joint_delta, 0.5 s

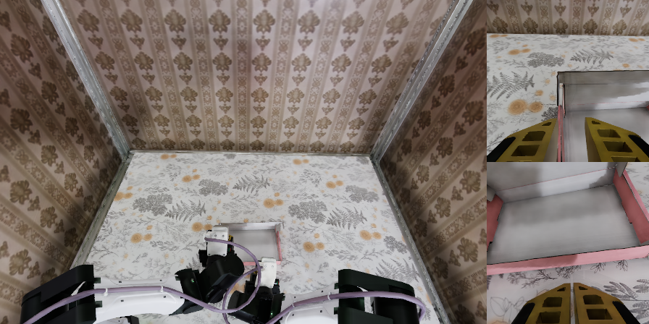R joints 77 101 37 0 51 68, 199 -32 30, 82 9 -56, 1 -99 -15, 0. L joints -64 81 32 12 -56 -35, 265 81 135, 94 -4 -35, -2 -100 6, 17. Camera -81 7 856, 67 2 -74, 3 -100 0

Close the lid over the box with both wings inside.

R495479474535482479500 L538460772001656371483
